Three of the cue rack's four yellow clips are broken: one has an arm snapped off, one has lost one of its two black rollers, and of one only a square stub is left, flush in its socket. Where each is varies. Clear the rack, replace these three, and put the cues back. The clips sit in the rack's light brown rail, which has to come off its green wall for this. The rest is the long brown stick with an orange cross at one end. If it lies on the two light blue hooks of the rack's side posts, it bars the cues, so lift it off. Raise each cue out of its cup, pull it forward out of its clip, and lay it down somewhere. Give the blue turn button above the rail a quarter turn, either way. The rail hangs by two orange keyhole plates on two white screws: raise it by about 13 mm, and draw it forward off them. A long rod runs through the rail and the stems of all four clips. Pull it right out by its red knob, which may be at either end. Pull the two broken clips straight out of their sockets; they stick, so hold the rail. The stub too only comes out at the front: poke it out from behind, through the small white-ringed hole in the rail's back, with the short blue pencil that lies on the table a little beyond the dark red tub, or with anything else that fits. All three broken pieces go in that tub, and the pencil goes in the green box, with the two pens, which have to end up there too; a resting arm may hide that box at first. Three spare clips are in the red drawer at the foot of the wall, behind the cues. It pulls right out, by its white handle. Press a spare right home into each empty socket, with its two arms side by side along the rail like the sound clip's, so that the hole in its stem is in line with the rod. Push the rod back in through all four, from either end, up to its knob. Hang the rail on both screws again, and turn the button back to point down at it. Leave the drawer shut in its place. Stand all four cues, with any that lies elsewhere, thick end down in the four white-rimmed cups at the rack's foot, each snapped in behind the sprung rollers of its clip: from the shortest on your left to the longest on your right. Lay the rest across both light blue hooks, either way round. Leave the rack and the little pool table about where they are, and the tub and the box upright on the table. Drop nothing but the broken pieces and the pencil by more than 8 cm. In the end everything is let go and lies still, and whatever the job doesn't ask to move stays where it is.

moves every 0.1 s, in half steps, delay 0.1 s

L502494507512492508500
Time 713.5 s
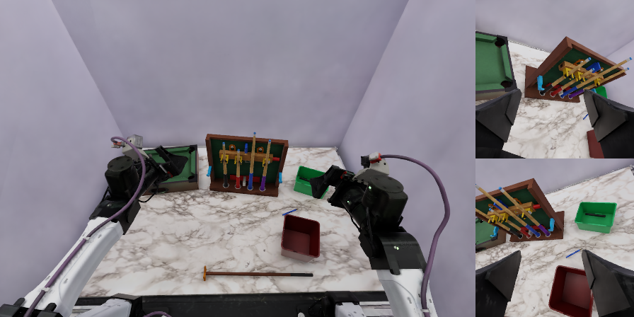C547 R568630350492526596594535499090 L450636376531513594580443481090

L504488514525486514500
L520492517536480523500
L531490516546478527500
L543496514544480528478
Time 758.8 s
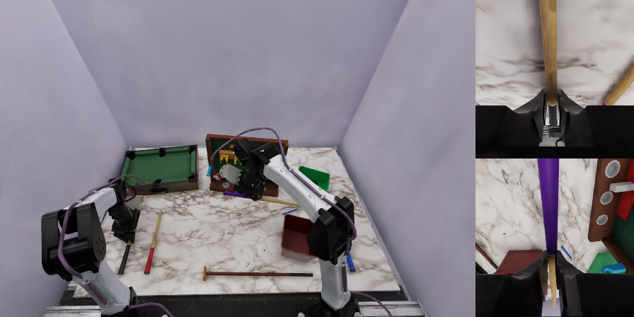C547 R515673362478597514517490598013 L399710339499600498600501505013

R440510474498500496490
R439512473500500497490
R426514469501498498490
R433512479
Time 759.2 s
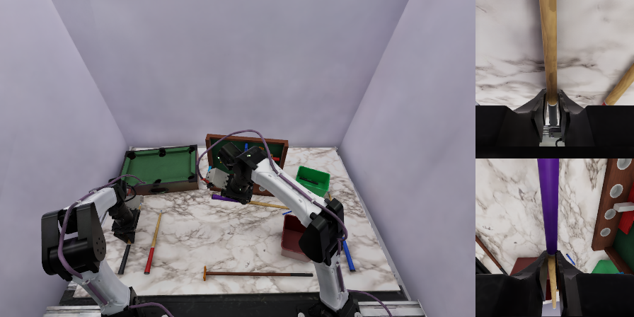C547 R505672358478596514515489598013 L399710339499600498600501505013

R429518475503498503490
R429522475503500503490
R420526470505500504490
R436528476
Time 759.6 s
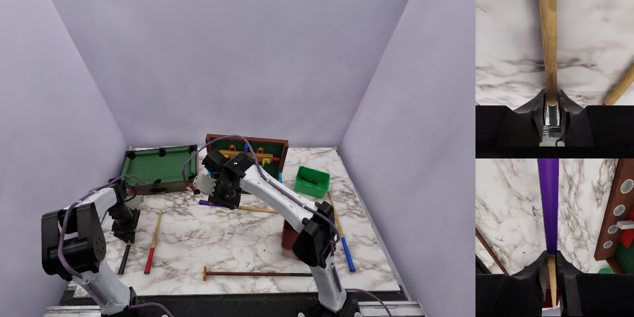C547 R495673352475596515512488599013 L399710339499600498600501505013

R432534472
R432536472502506501490
R424540465502508501490
R436532473503506503490
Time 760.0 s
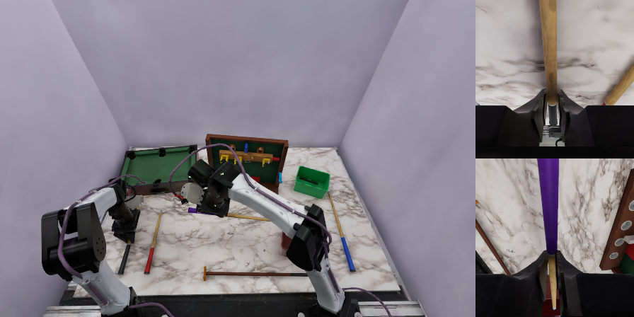C547 R486677346474595515511487599013 L399710339499600498600501505013

R433534468503506503490
R434534469503506503490
R430544462503506503490
R440542468
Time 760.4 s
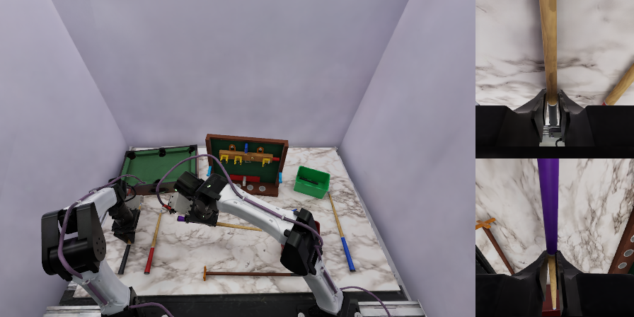C547 R477680340473595516511487599013 L399710339499600498600501505013

R441546464502502501490
R444552464502500501490
R441560461
R452558466
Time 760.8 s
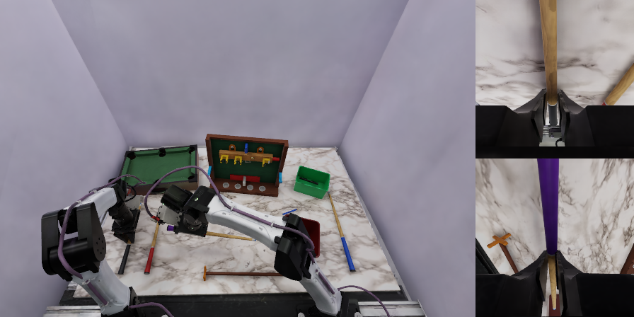C547 R468685334470594516510487599013 L399710339499600498600501505013

R456572462500498494490
R459580464500498494490
R464582468500498494490
R470588471500498494490
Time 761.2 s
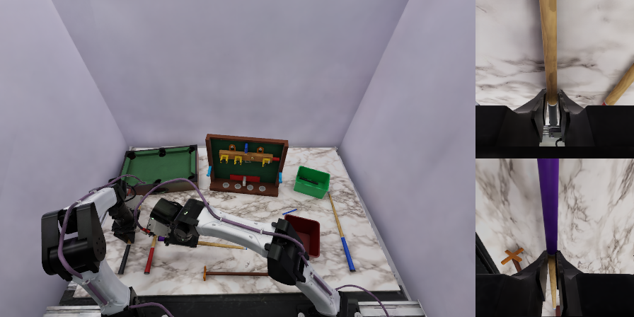C547 R461691327469594515508487599013 L399710339499600498600501505013

R477584480500498494490
R484574488
R487556497
R497552497502500494490
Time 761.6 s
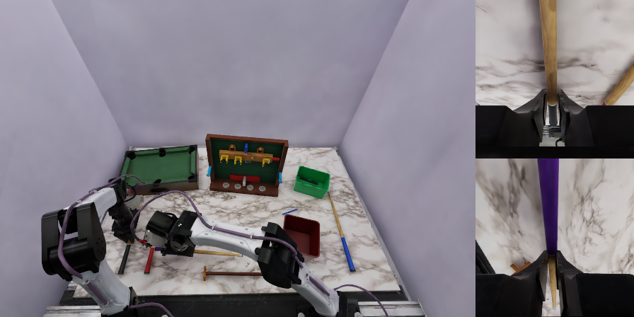C547 R458700324469594514506488599013 L399710339499600498600501505013

R505548494499500492490
R511550491499500489490
R512548492499498489490
R512548492499498489490
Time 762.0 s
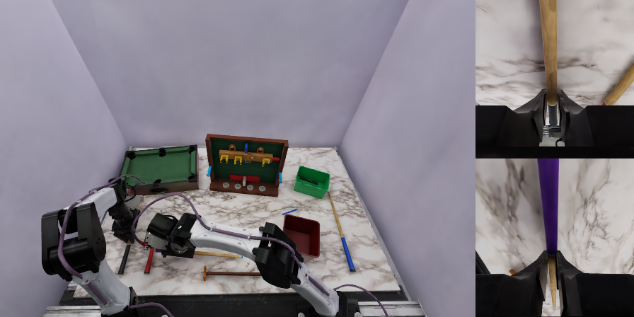C547 R458702324470594514506488599013 L399710339499600498600501505013

R514550491498498487490
R514548491498498487490
R511544494499498489490
R509540492499498489490
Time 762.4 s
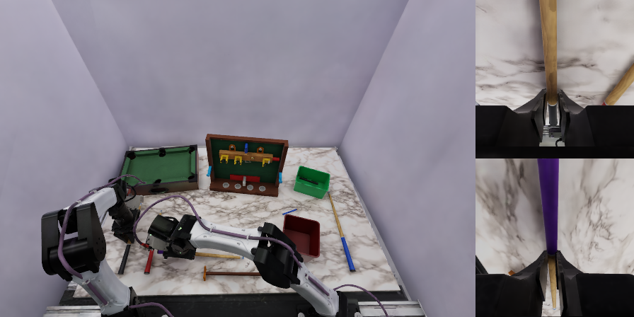C547 R459705323472595513505488599013 L399710339499600498600501505013

R508538494501498490490
R508534494499498492490
R508532494499498492490
R508532494499498492490
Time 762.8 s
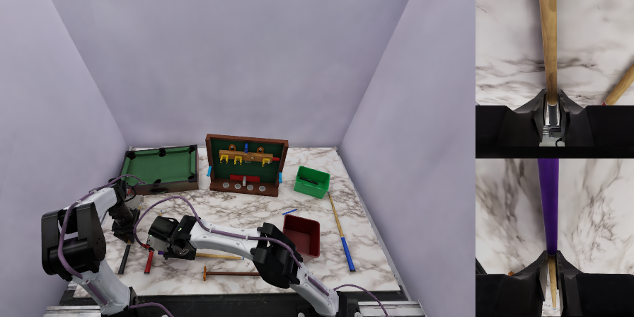C547 R459706323472595513505488599013 L399710339499600498600501505013

R507528495501498493490
R505522497501500493490
R504510498
hold
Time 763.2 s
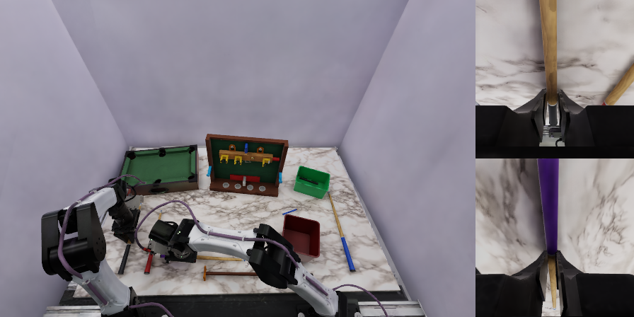C547 R460710322476596512504488599013 L399710339499600498600501505013

R497492503
R497492503
R497492503
R499492502
R499492502
R499492502
R499494502
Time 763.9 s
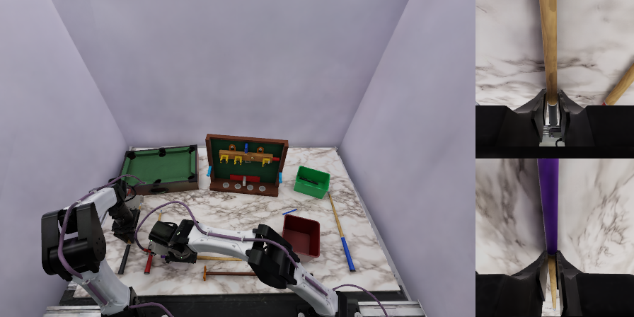C547 R461710322476596513504488599013 L399710339499600498600501505013

R499496502
hold
hold
R499498502499500502520
R499498502499500502520
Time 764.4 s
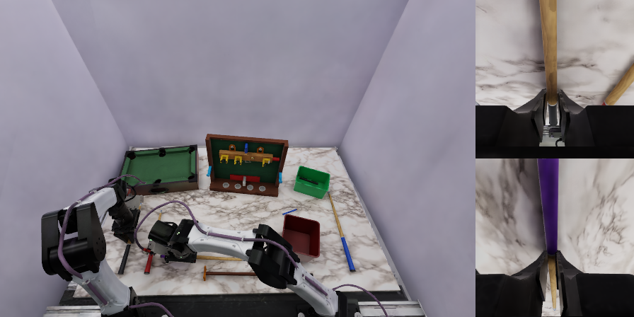C547 R460710322476596513504488599013 L399710339499600498600501505013

R499498502499500502519
hold
hold
hold
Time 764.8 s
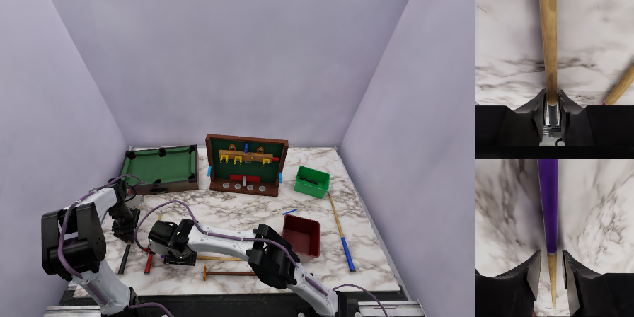C547 R460710322476596513504488599032 L399710339499600498600501505013

hold
R512472492498500496500
R526444488498500490500
R506438502503508503500
R483442517511514518500
R479448524520524526500
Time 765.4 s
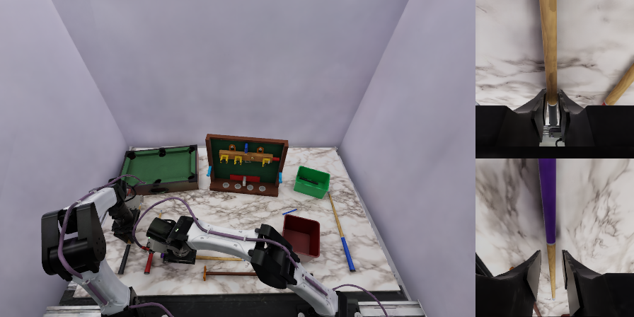C547 R461705322477597513505488599032 L399710339499600498600501505013

R478440531526532534500
R487434536531538538500
R488432538534540540500
R496432544535540542500
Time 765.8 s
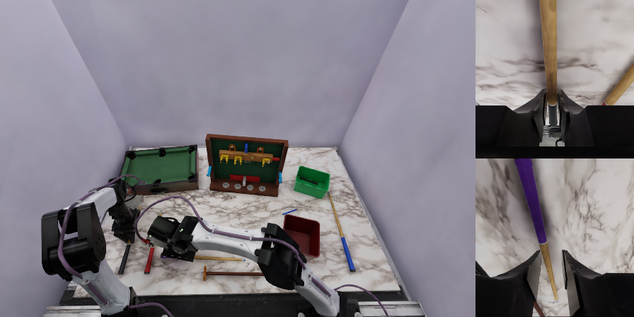C547 R460701326470592524518481596032 L399710339499600498600501505013

R503434548537542540500
R518432556537544540500
R527426563538544541500
R537420570538544541500
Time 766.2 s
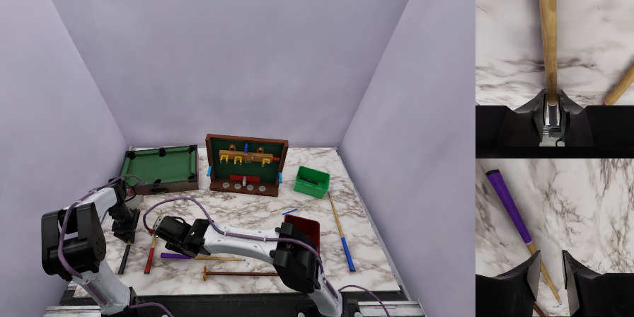C547 R462695330463583542537471589032 L399710339499600498600501505013

R545414576538544541500
R552412586538546541500
R560412590538546539500
R567412591538546539500
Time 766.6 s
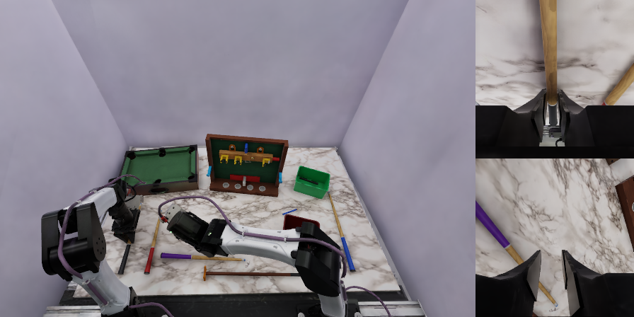C547 R469686339461570560555466576032 L399710339499600498600501505013

R569412588536544537500
R575410587538544539500
R578406587538544539500
R578404587538544539496
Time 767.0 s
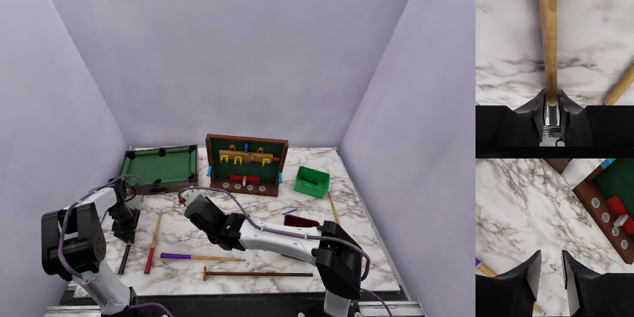C547 R478677351464555575572465560032 L399710339499600498600501505013

R579404586537544540500
R581406584537544540500
R583410581537544540500
R582410577539544540500
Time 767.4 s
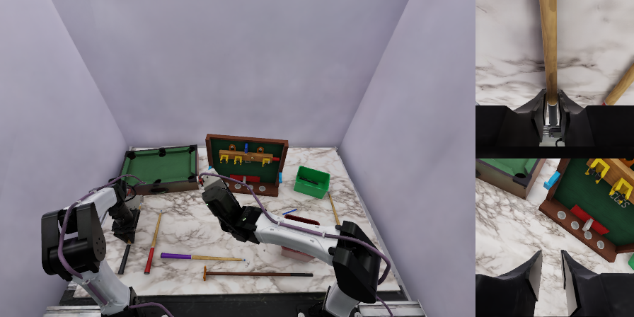C547 R489665363472538588586469540029 L399710339499600498600501505013

R580410576539544540500
R577412570538544541500
R577414567540542543500
R572424561538542541500
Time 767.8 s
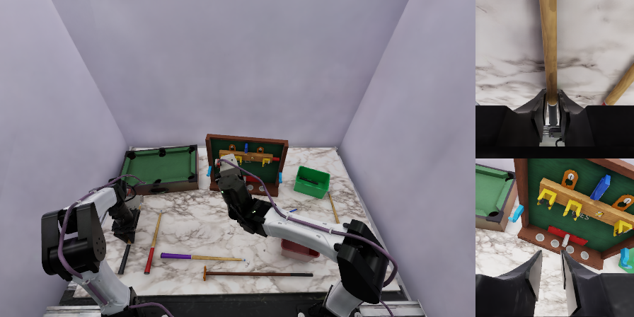C547 R498655375485521597596479519029 L399710339499600498600501505013

R567436557537540540500
R559450551534540538500
R550470549530538532500
R535488536521530524500
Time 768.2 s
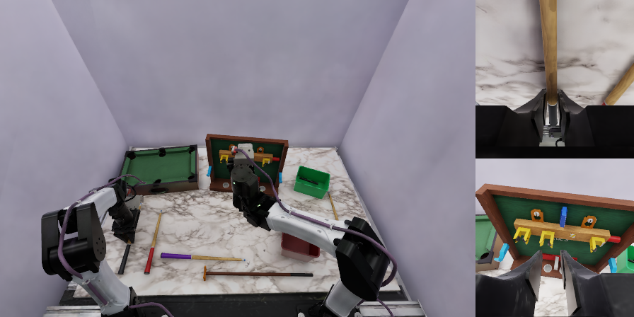C547 R507644384500504600600495500029 L399710339499600498600501505013

R523498534515522516500
R517496529512516513500
R514492523511512512500
R510498522508508507500
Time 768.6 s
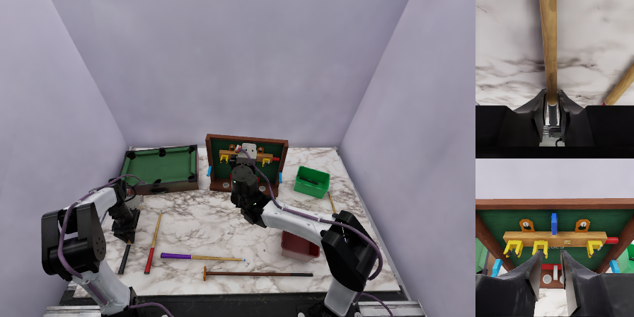C547 R509646389509499600600500491029 L399710339499600498600501505013

R507500517503504503500
R504502517
R501504517500500500500
R503508518
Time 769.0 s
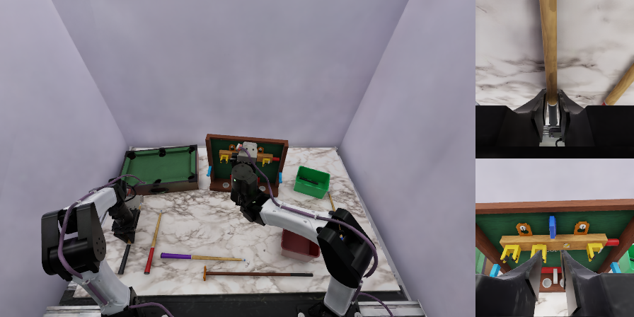C547 R510646391511498599599501489029 L399710339499600498600501505013

R503510521497500497500
R504510517
R499508513
R499508507
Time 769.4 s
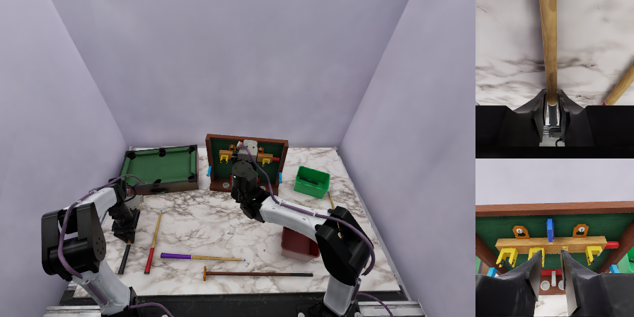C547 R511647394512499599599500488029 L399710339499600498600501505013

R498506506
R498506506
R498504506
R499504504
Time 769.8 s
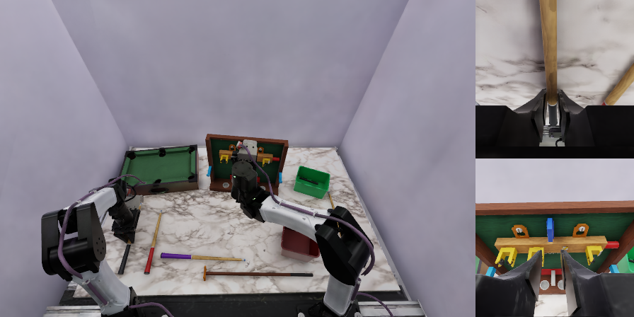C547 R511647394512499599599499488029 L399710339499600498600501505013

hold
hold
hold
hold
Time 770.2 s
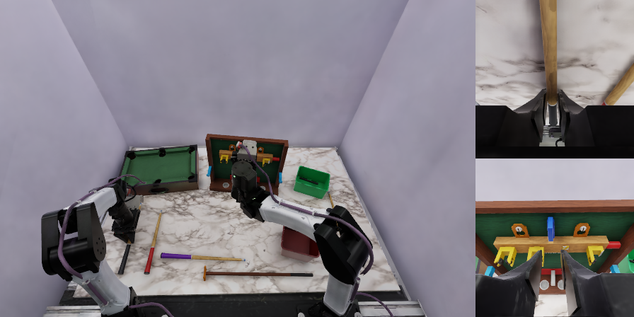C547 R510648394511500599599499489029 L399710339499600498600501505013

R494500516502498501500
R491504532500494500500
R491504532500494500500
R496504531
R499502526
R497498524
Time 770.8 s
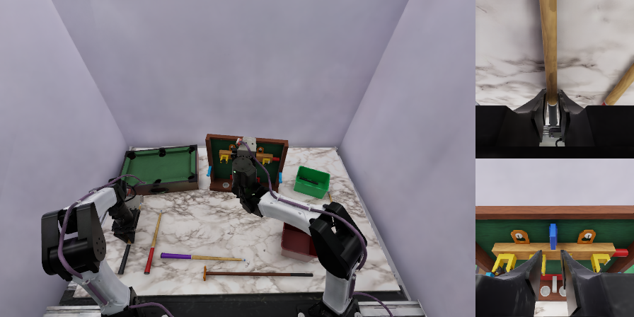C547 R510648399510499600600499490029 L399710339499600498600501505013

R500502518
R501506514497500497500
R502506513497502497500
R504502514
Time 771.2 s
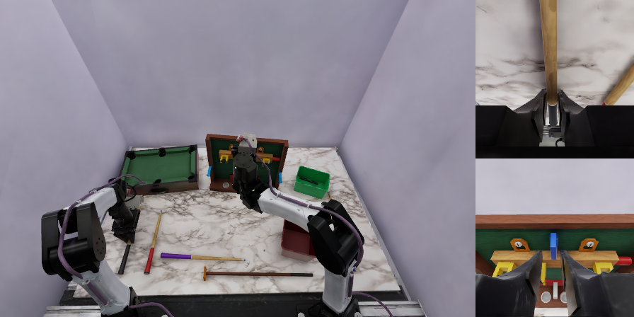C547 R510648403510499600600500490029 L399710339499600498600501505013

R508502515498504499500
R508504515
R505504510
R502506504
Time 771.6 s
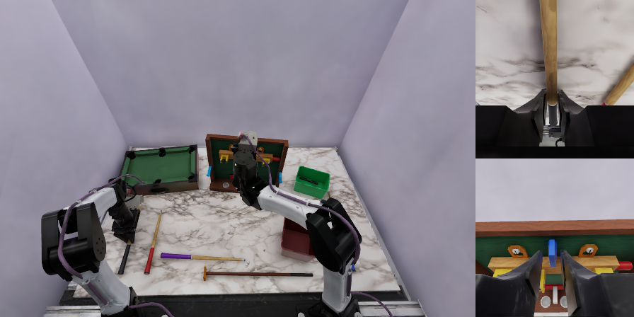C547 R511647405511498599599500489029 L399710339499600498600501505013

R500506500
R498506499
R498506499
R500506500
R498504499
R498504499
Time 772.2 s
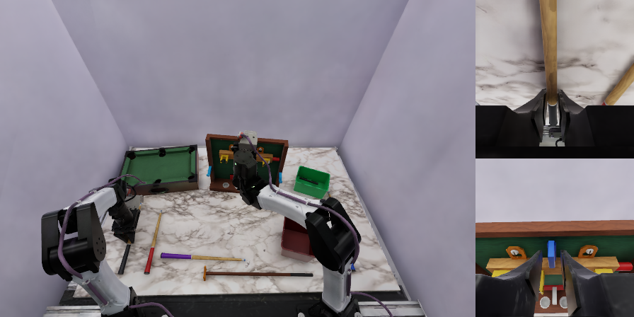C547 R511647405511499599599500489029 L399710339499600498600501505013

hold
hold
hold
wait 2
R500500500502500501479
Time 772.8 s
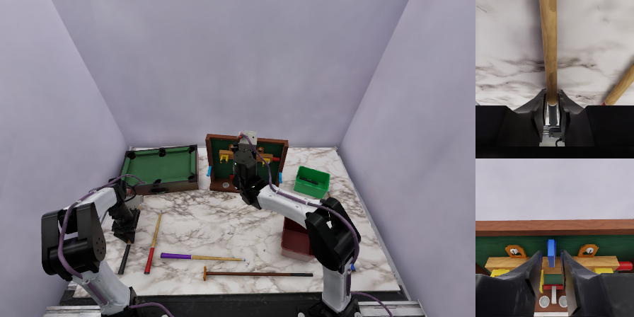C547 R511648405511500599599499489029 L399710339499600498600501505013

R501500498502502501479
R497500500503500518485
R493500499505500534500
R494498500507498546500
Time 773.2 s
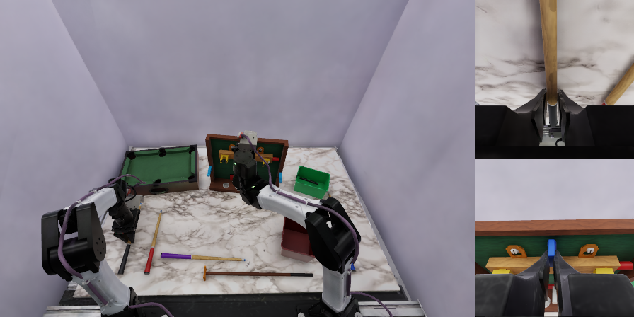C547 R511648405512500599599501488008 L399710339499600498600501505013

R492498501508498555500
R490496499510496562500
R490494499511492566500
R490494499513490567500
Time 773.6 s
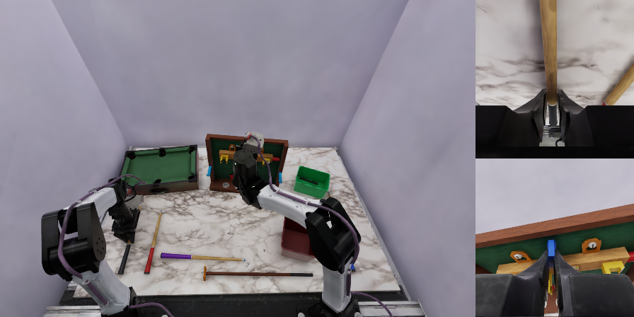C547 R511648406515500599596522485008 L399710339499600498600501505013

R489492498512488569500
R489492498513488567500
R489490498513488567500
R489490498514486566500
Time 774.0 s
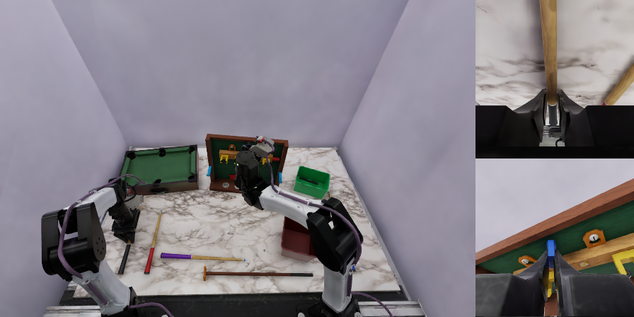C547 R511648406517500599586548485009 L399710339499600498600501505013

R490488499514486566500
R490488499513486564500
R491486498513486564500
R491486498513486564500
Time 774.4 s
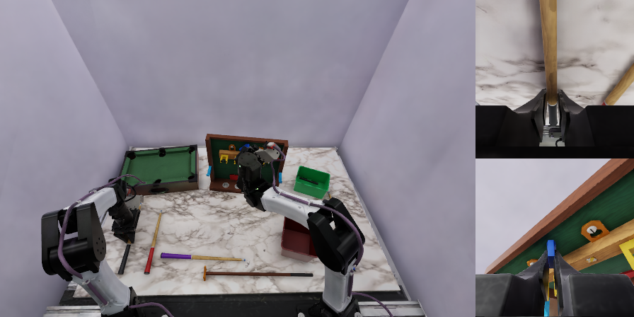C547 R511648406517500598570570488008 L399710339499600498600501505013

R494486498513486564500
R494484498515486564500
R494484498515488564500
R495484496515488564500
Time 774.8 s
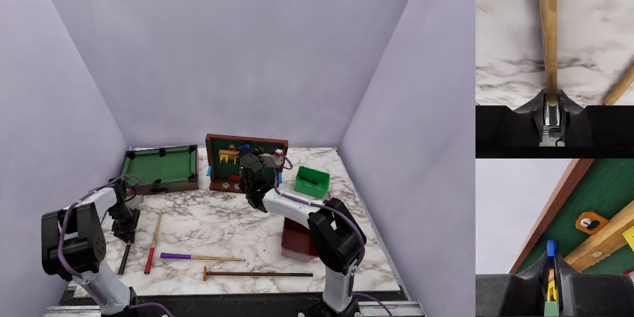C547 R512648406517501599549587491008 L399710339499600498600501505013

R497484497514488563500
R497484497514488560500
R498484496514490560500
R500484497512490559500
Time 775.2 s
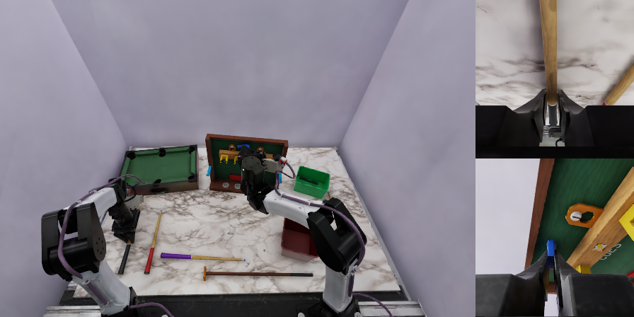C547 R512648406517501599525597495008 L399710339499600498600501505013

R500484497514490560500
R500490497511492545500
R500496497509492529500
R500500497507494517500
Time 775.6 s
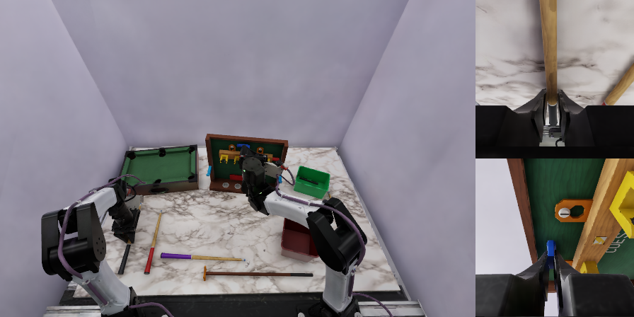C547 R512648406515502599504600497008 L399710339499600498600501505013

R500500497506494511500
R501500498505496510500
R501500498505496507500
R501500498505496507500
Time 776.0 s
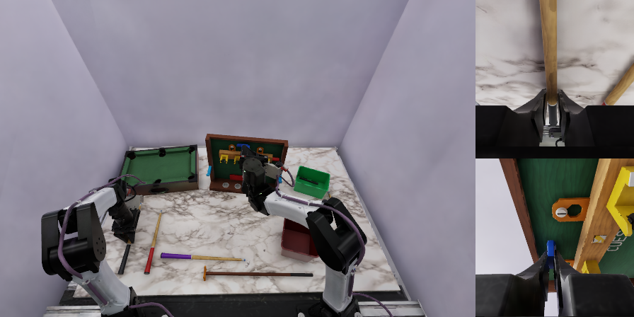C547 R512648406515502599500600498008 L399710339499600498600501505013

R501500498505496507500
R501500498505496507500
R501500498505496504500
hold
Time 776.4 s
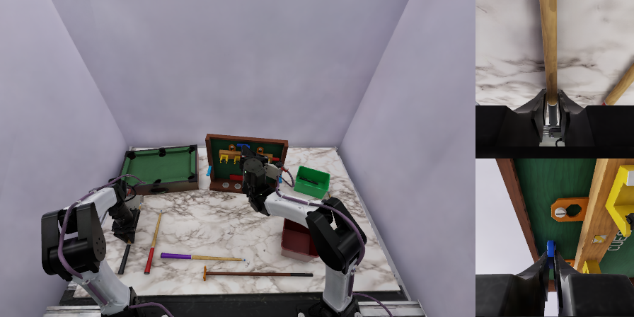C547 R512648406514501599498600499008 L399710339499600498600501505013

hold
hold
hold
hold
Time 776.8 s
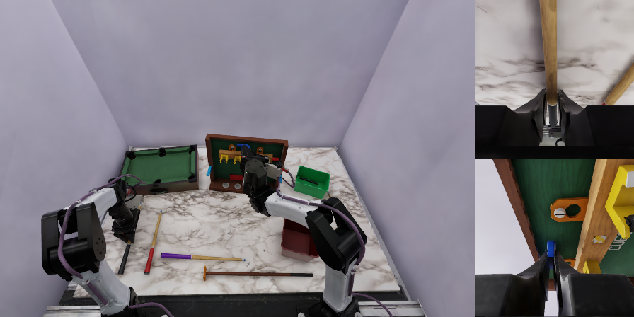C547 R512648406512500599497600501008 L399710339499600498600501505013

R501500498498502499520 L498500499500500500520
R501500498498502499520 L500500500500500500520
R501502498498502499516 L500500500500502500519
R501504498
